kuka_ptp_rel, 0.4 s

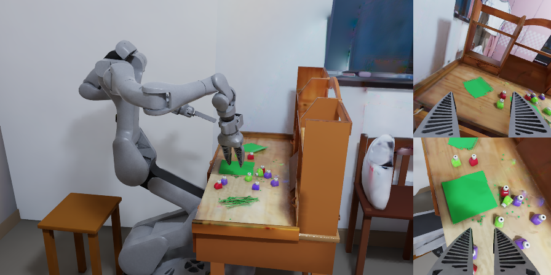R joints 0 -62 -84 -120 60 -69 30, 485 -134 84, 14 31 -94, 92 -40 0, 45. L joints 157 2 -14 -168 -36 26 8, 361 253 148, 93 -2 -37, 11 -94 31, 119. Camera 518 -1770 795, -9 94 -34, 100 10 0

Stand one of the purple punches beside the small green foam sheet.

R: PTP_REL {A1 -3.47, A2 -11.81, A3 -0.84, A4 -9.12, A5 0.66, A6 4.89, A7 -2.97}
R: GRIP(47.8)
L: GRIP(118.6)
